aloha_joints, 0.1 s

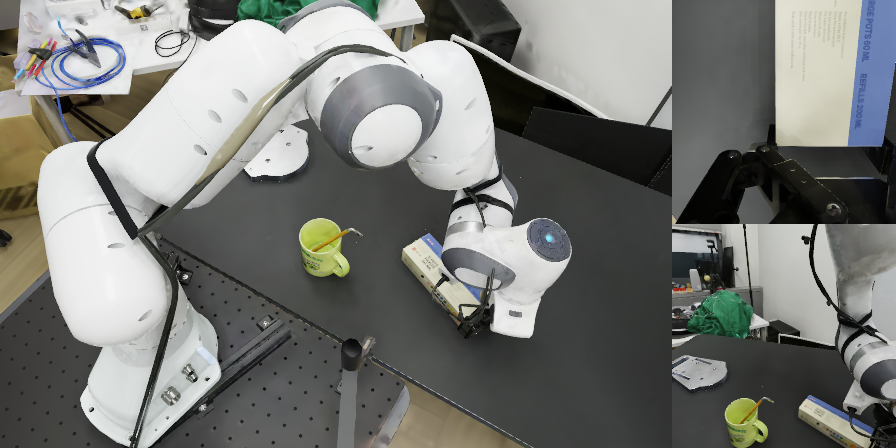R joints -34 52 -11 -111 37 157 38, 377 -414 16, 3 8 -100, 91 -42 0, 71. Camera -144 -395 1010, 48 29 -83, 51 -86 0
[-0.597, 0.913, -0.199, -1.933, 0.649, 2.745, 0.668, 0.82]

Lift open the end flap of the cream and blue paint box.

[-0.455, 0.918, -0.289, -1.986, 0.621, 2.844, 0.772, 0.36]
